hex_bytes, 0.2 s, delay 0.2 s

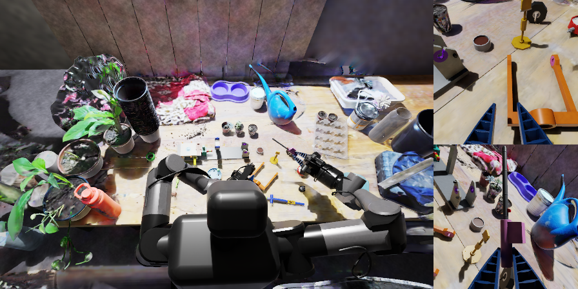R 394 984 523, -55 36 75, 55 -52 65, 13. L 180 1092 463, 56 53 64, 75 0 -66, 24. Camera 1154, 1 86 51, 100 -1 0

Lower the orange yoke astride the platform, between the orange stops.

800800800800800800FFF8017FD809800800800C1A
